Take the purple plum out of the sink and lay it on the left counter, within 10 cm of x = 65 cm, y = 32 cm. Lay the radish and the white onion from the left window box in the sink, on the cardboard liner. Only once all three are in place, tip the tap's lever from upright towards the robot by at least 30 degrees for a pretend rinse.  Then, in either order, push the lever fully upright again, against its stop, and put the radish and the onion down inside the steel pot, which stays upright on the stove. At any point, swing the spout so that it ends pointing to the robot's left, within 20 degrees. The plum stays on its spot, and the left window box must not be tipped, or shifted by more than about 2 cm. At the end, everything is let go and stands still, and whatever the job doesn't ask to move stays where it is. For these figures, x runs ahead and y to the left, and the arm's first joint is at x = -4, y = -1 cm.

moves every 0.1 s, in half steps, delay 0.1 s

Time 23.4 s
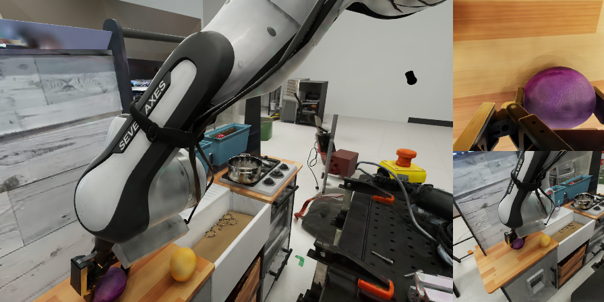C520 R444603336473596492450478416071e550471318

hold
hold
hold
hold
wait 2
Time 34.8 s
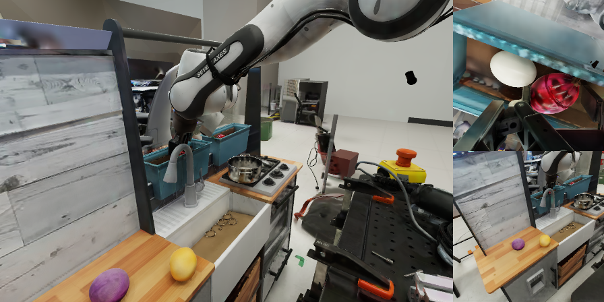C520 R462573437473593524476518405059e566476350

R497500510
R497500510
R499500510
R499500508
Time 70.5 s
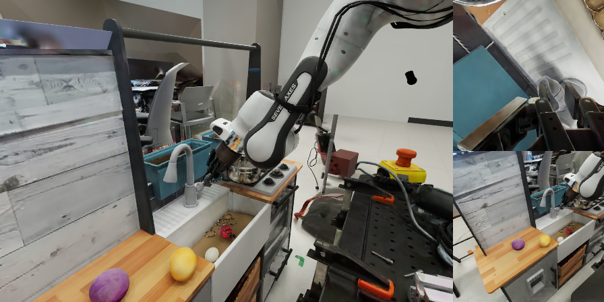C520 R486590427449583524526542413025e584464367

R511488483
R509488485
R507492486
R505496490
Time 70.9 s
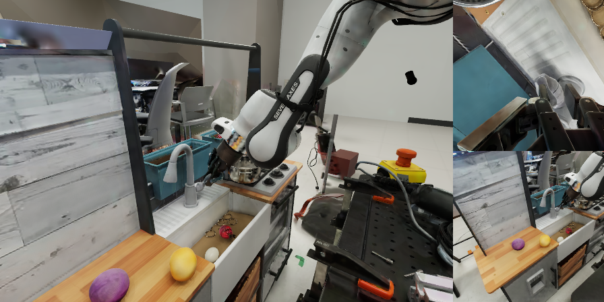C520 R487588426449582524524541412025e584463367

R502500494
hold
hold
hold
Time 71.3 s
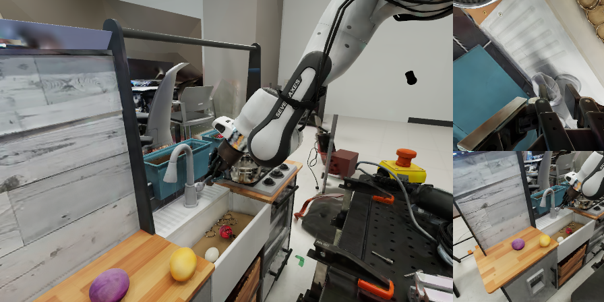C520 R488588425449583524524541412025e585461367

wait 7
R495498512
R491492519
R484486527
R480482533
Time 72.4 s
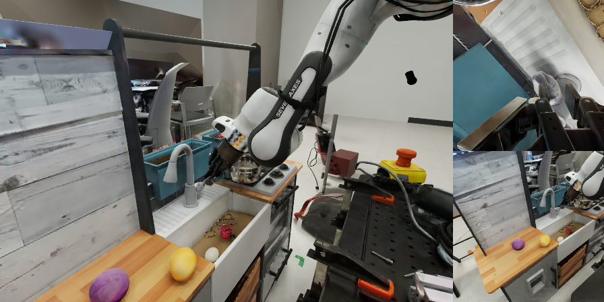C520 R487587426448582524524541412025e585461367

R476484532
R474488530
R478494527
R478498525
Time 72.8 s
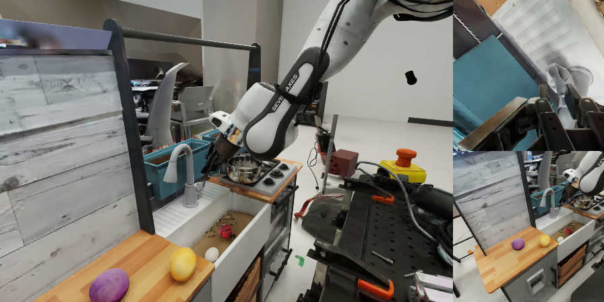C520 R484584428448582524524541412025e585461367

R480502525
R480504525
R484504521
R484504523
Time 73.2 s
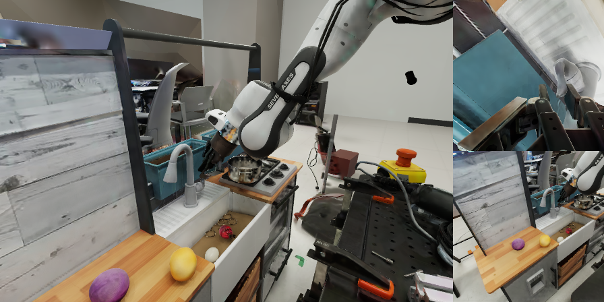C520 R482583430448582524523541412025e585463367

R482504523
R484504521
R489504519
R493504516
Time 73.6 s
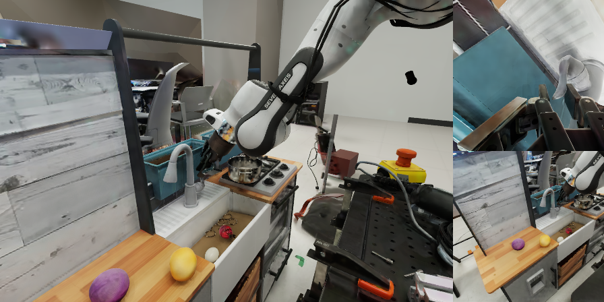C520 R480583431448582524523541412025e585464367

R495506516
R497506514
R497504514
R499502512
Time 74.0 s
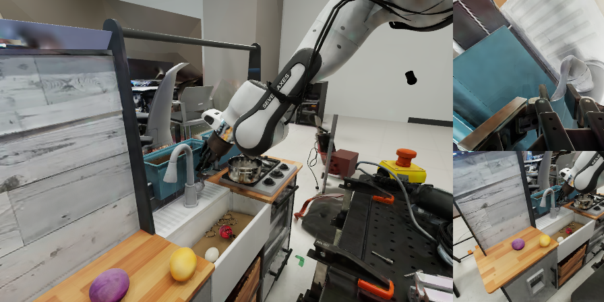C520 R479584431449583524525540412025e585465367

R499500512
R501498512
R501496510
R501496510
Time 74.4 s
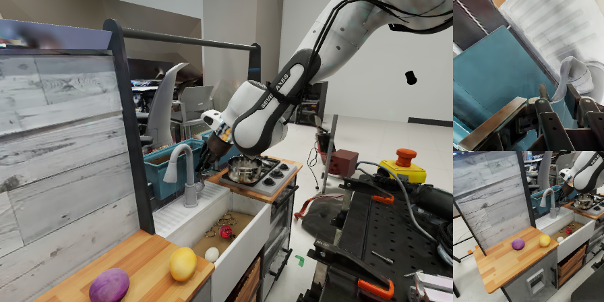C520 R479584431449583523525540412025e585466367

R501496510
R501496510
R501496510
R501496510
R501496510
R508494507502502500504
R516494501
R526486500502502500505
R537480493
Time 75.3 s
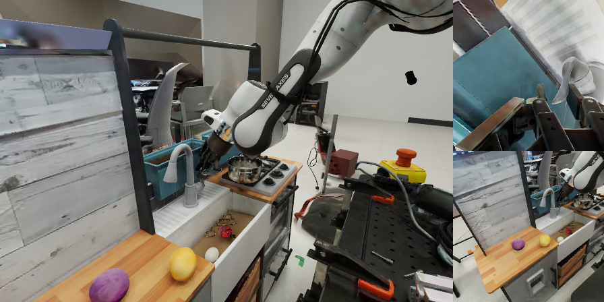C520 R479584432449583523525540412030e585465367

R559466492
R579450488
R596452471
R610458454498500498500
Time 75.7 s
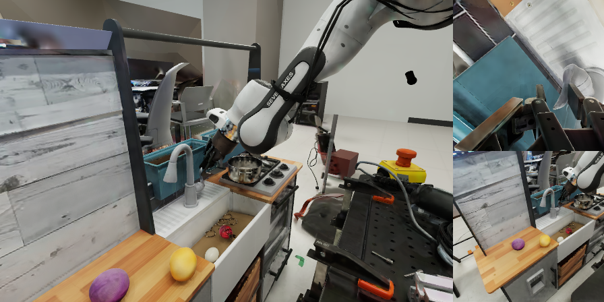C520 R484582434448582525523541412031e587463368

R597470439
R581492428490514495500
R568506423484528493500
R549516427479542490507
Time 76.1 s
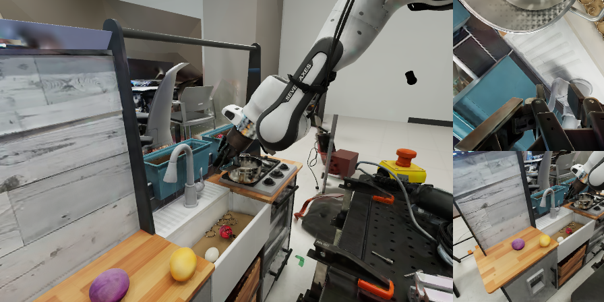C520 R496582430450583525521539410031e590455369

R533518434477550490507
R522514445477554490508
R523514454477556490500
R529516460477556488505
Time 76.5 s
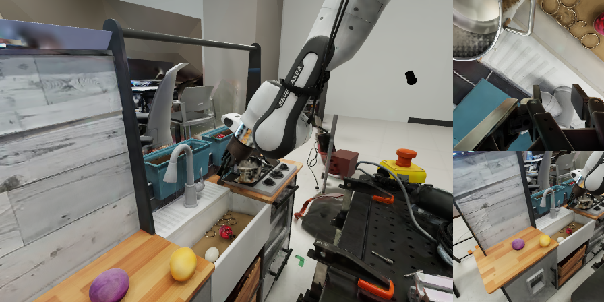C520 R497588423458587525501528404041e582453363

R533518464475558486500
R532520468475558486505
R528520470477558486500
R526520474477558488506
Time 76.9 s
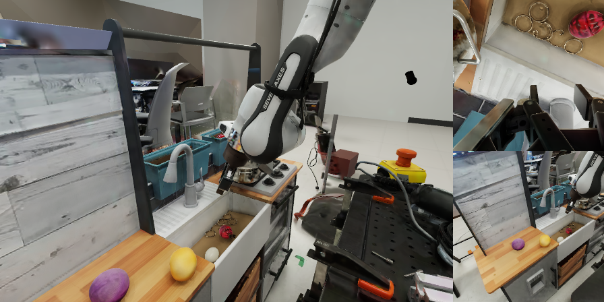C520 R499593419469592523478517404047e574452356

R524522474477560488500
R522526475477560488506
R522530477479560488500
R520534479479560488505
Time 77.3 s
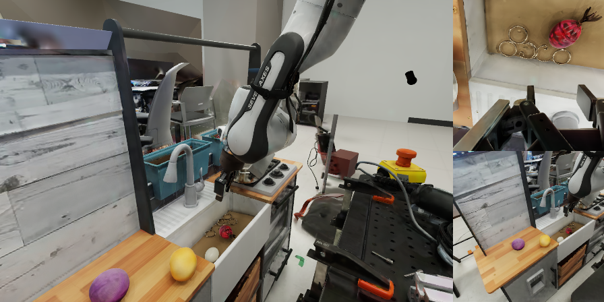C520 R500597414480596518455507411053e569453351

R519536481481556489500
R517526489487544491500
R517522491488540493500
R517518493488538493500
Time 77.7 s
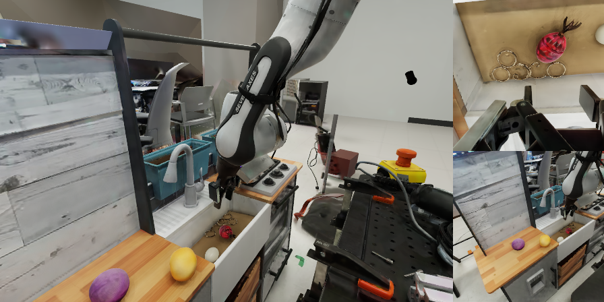C520 R500601412486598513439502421056e566456348

R519518493488536493500
R519514493490534493500
R517514493490532493505
R517514491490532493505
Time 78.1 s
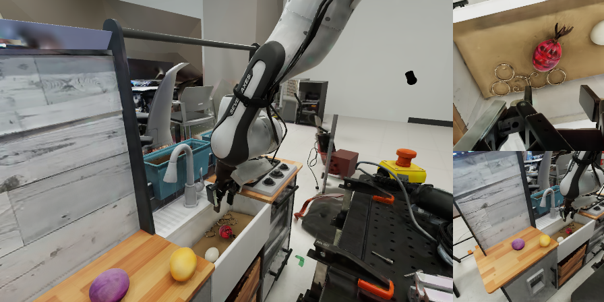C520 R501605410490599509429499430057e565459348

R515512493492530493500
R514508497496524494500
R516502499498518496500
R516500499498514496500
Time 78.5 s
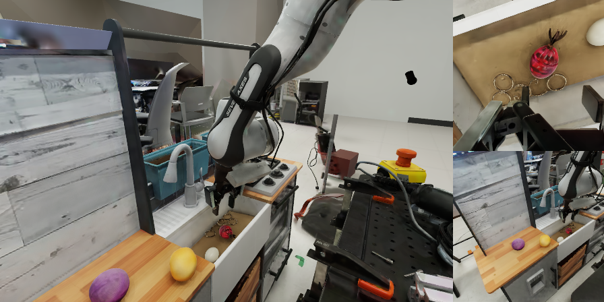C520 R500606409492599506424498435061e564461347

R518496499498512496500
R518496501498512496500
R514494499500510496500
R510494497500506498500
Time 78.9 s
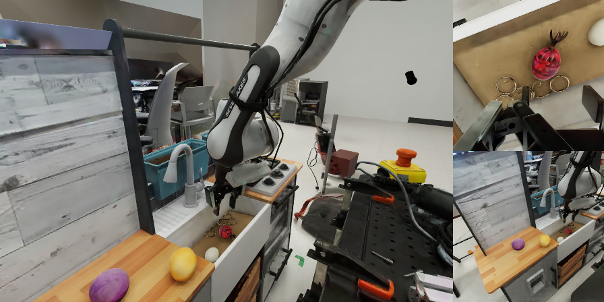C520 R502607410493600506421499439061e564462347

R506496494
R506496494
R508496497
R508496497
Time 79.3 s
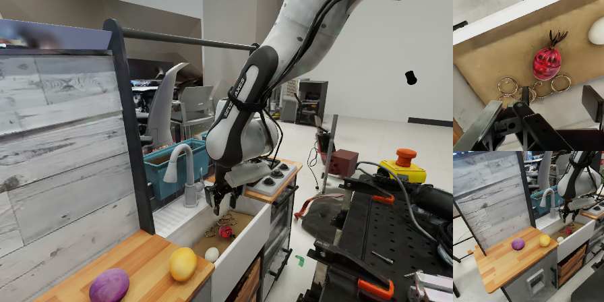C520 R502607409494600507420499440061e563462346

R506496498
R502494498
R500494498
R500494498
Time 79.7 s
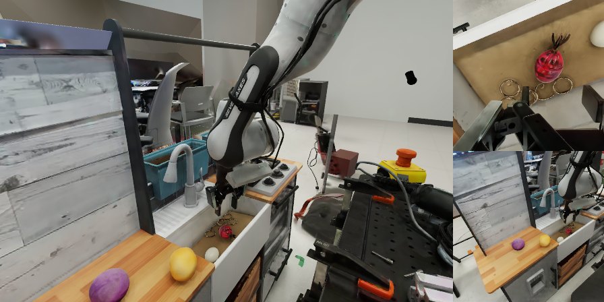C520 R503607409494600506420499440061e563461346

hold
hold
hold
hold
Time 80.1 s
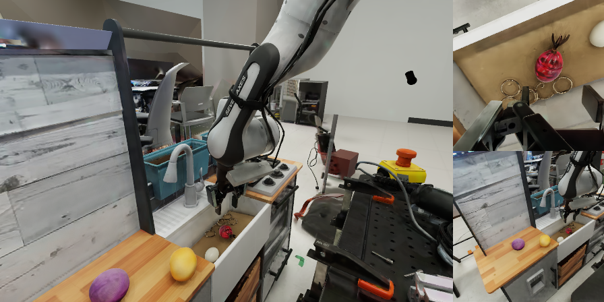C520 R503606409494600506420499440061e564460346

hold
R496502500
R496502502
R498502502
R498502504
R498502504
R498516502
R496530500500502500500
R496556498
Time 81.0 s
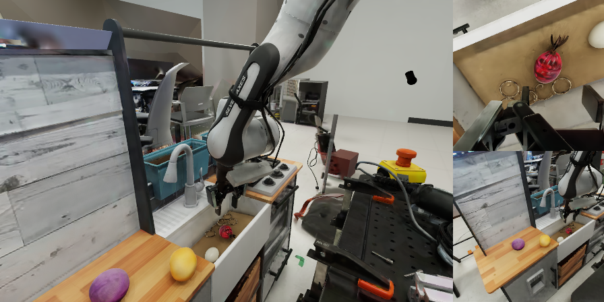C520 R503606408494600506420499440061e563461346

R496578500500506500500
R492570503502506500500
R489574509502506502500
R485568513504506502500
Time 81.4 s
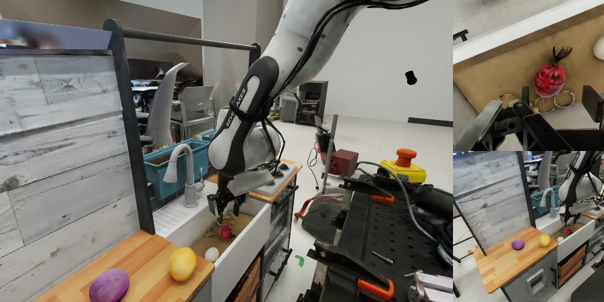C520 R504614406496600505420500440061e563466346

R483562515504506504500
R485558515504506504500
R485552515502506504500
R487546515502506504500
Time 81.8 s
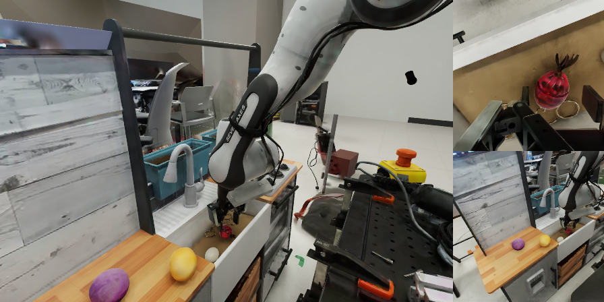C520 R504621406496600505420500440061e563473346

R487538515502506504500
R487536513502506504500
R487534511
R487536509
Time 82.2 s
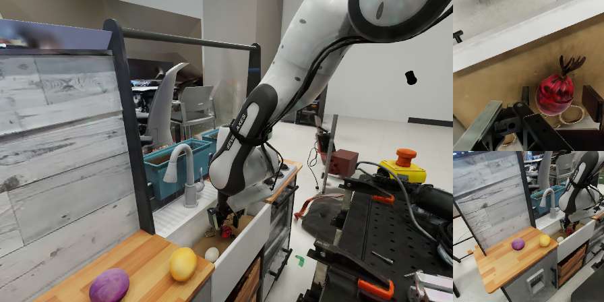C520 R504624407495600505420500440061e564477346

R489536509
R489532507
R489526509
R489520509
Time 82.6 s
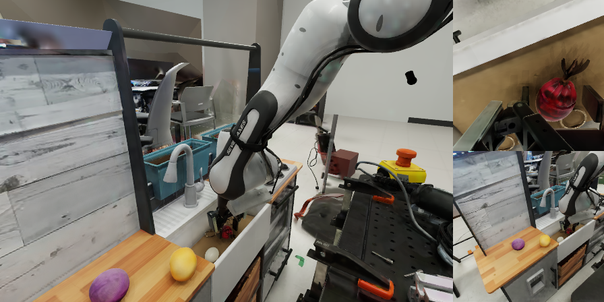C520 R504626407495600506420500440061e564479346

R489516509
R491514507
R491514507
R494514506
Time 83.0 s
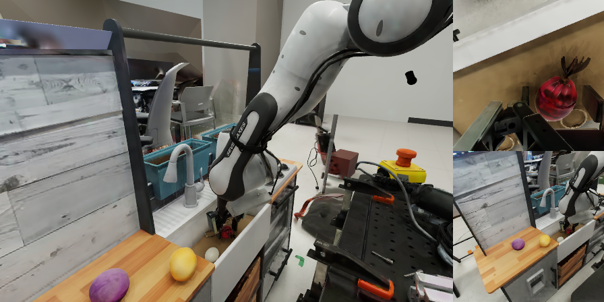C520 R503627408495600506419499441061e564481346

R496510504
R498506502
hold
hold
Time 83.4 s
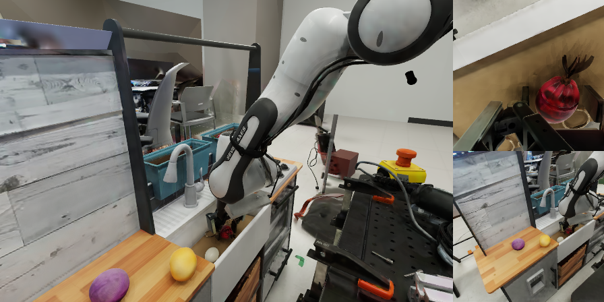C520 R502629408494600507418499442061e565483346

R500496498
R502496498
R502498496
R504498496
R504498496
R504498496
R504498496
R504498496498498498460
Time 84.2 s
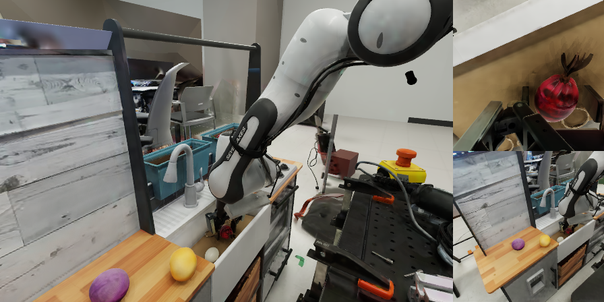C520 R502629408494600507418499442061e565484346

R502498498500498498460
R502496498500498498460
R502498498500498498460
R502498498500498498460
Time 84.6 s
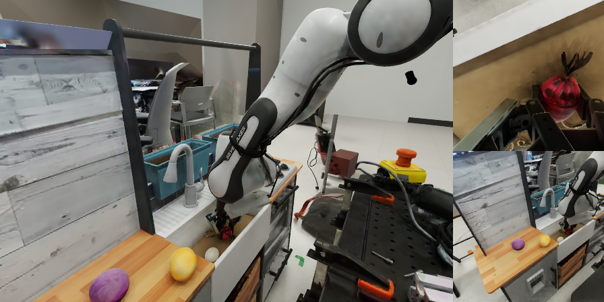C520 R502629408494600506418499442040e565483346

R502498498500498498460
R502498498500498498460
hold
hold
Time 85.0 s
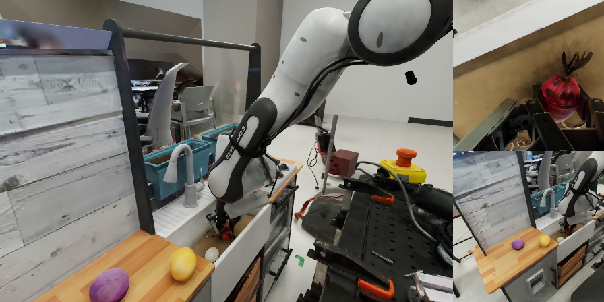C520 R502629408494600506418499443040e565483346

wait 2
R502484500
R502468500
R504442502
R504422504
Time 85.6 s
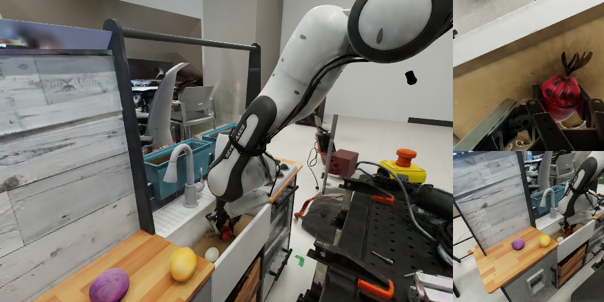C520 R502627408495600506419499442040e564480346

R505394510502498502490
R509374513504496502490
R515356519504492504490
R519346521506490504490
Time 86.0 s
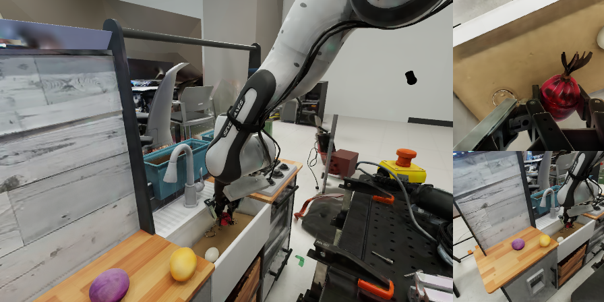C520 R501612410494600506420499440040e564467347

R522344526506488506490
R526344532506486506490
R529356544506486506490
R530366552505486508490
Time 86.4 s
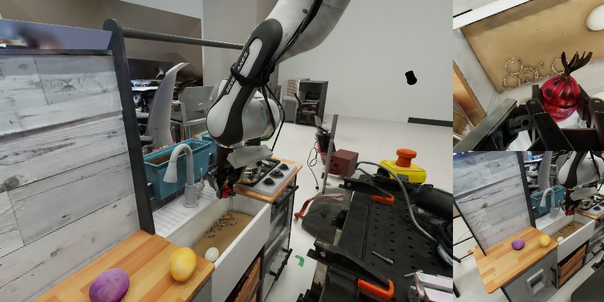C520 R502589416491599509424499435040e567449347

R530392556506488506490
R528414558504488506490
R521440548502490506490
R513460541502492504490
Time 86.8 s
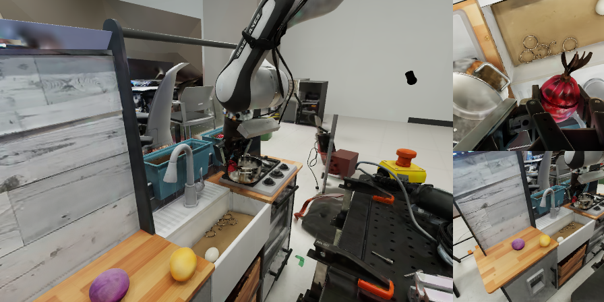C520 R506576424488599511427499432040e572440348

R509472541502494504490
R505476542502494504490
R506476561502492506490
R508474583504490506490
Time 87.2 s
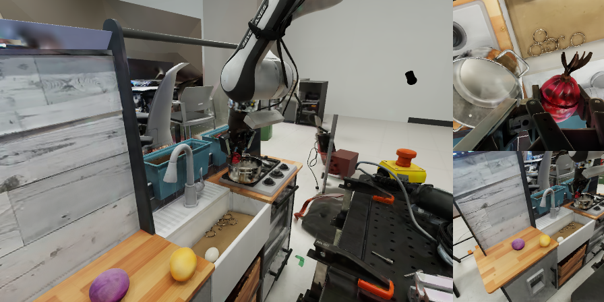C520 R509571430487599511429499429040e576437351

R511480601503490508490
R512490607503490508490
R507504603503490508490
R496512578504492506490
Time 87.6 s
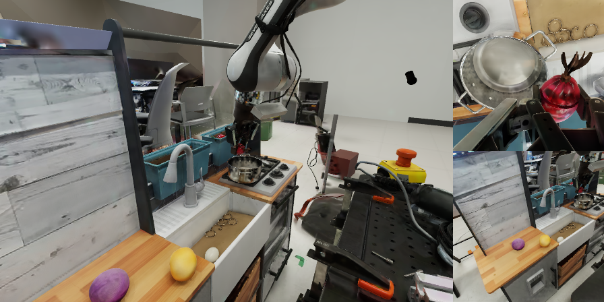C520 R514567441484598511433498426040e580439355

R491522568504494506490
R486524559506494506490
R486524559506496506490
R490520557504496506490
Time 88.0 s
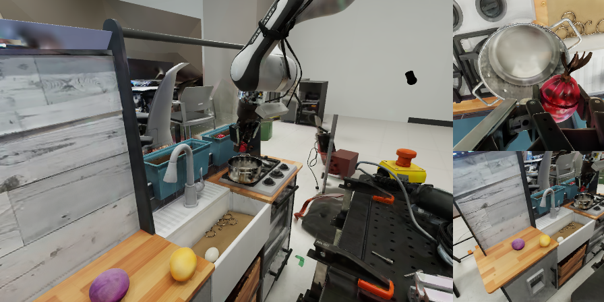C520 R515569447483598511435497424040e582443359

R492518556504496504490
R491514547504498504490
R489512543504498504490
R489512539504498504490
